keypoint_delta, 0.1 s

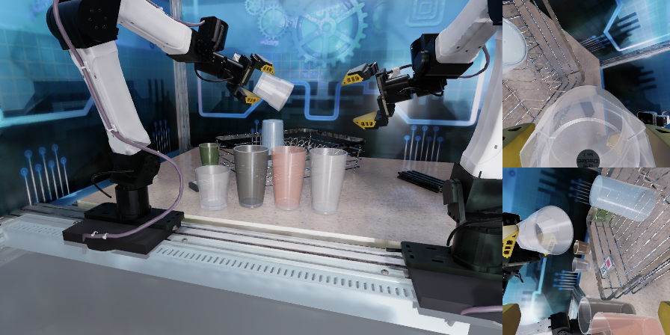R 249 51 798, -79 28 54, 40 91 11, 92. L 35 13 899, 82 33 46, 46 -86 -21, 71. Camera 294, 0 27 96, 100 0 0

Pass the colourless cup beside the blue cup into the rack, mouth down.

R490498480485539475524525492 L491507514474594483493509474
